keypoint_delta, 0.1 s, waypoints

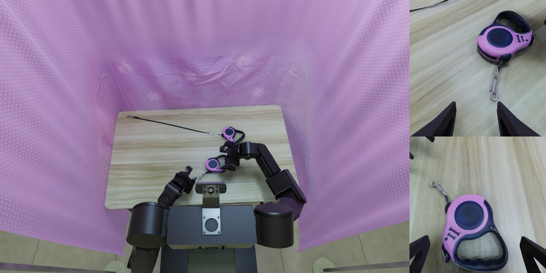R 83 1207 547, -70 71 6, 3 -5 100, 98. L -75 1225 457, 45 63 64, 81 1 -58, 44. Camera 1289, -1 87 49, 100 1 0

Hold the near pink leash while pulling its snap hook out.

R480506511519500474493511473 L507501493501505491512506491
